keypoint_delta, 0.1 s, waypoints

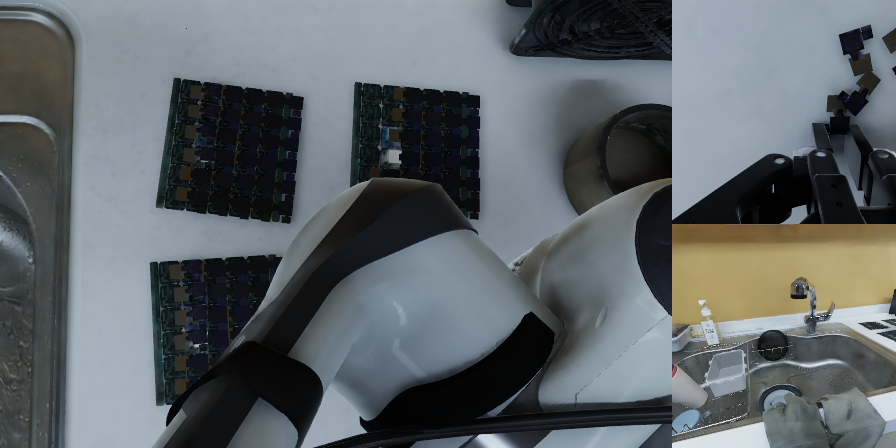R 191 685 65, -1 100 -2, -52 1 85, 15. Camera 699, 12 97 23, 99 -12 0

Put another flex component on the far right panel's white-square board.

R499473518492501515510500495
